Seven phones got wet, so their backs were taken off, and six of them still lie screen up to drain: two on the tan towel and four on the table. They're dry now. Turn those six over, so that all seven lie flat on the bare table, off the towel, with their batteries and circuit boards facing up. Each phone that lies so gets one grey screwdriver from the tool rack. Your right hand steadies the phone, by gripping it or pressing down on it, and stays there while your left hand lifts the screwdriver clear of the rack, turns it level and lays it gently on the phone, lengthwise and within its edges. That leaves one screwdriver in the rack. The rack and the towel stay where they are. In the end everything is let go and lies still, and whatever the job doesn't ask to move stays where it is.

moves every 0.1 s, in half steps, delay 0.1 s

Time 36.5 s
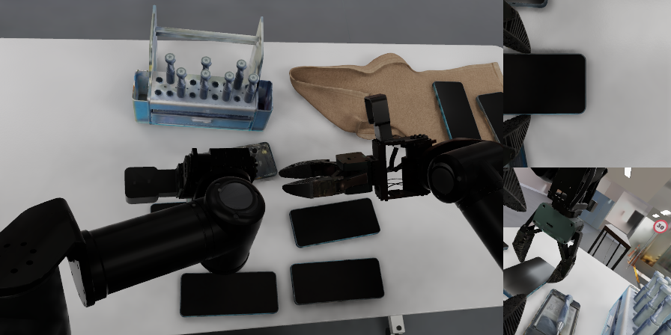C565 R531695327403521489510581558094e625648266 L503723316489599498488500599074e460634263

R500498500 L499452508514504498490
R500498500496500502500 L499466512528510495490
R500496500494500505500 L500478498531512492490
R500496500494500505500 L502478498533512492490
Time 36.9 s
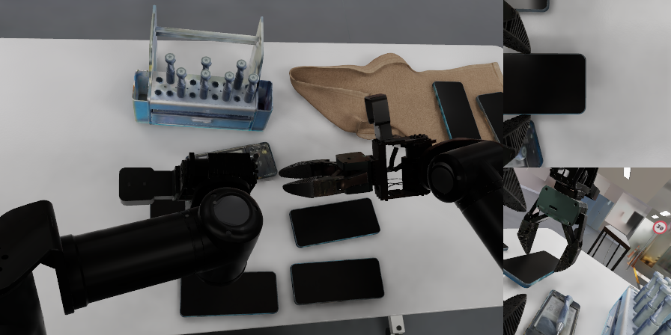C565 R531695327403519488509582557094e624648266 L502715318492599515493484598074e454633259

R500492498492500505500 L506478499536512494490
R498490496493500507500 L506480499536512494490
R498490496493500507500 L508482497533512492490
R498490496492500505500 L506482497534512494490e470526427
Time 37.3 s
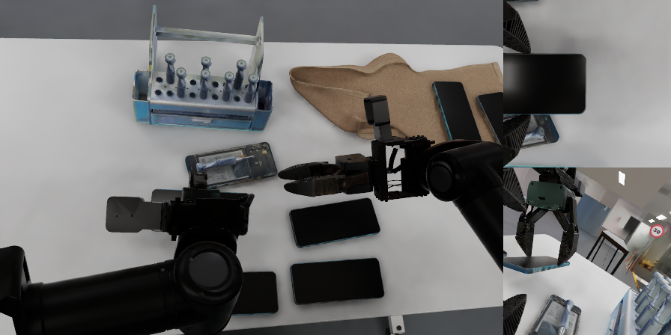C565 R531693326402515487506584553094e623648267 L503711318499591541500459591074e446636248

R498486496491500505500 L508480499536512494490e473526424
R498484496491500507500 L508484495534512494490
R497486494491500507500 L508480497534510494490
R497486494491500505500 L510476501536510494490
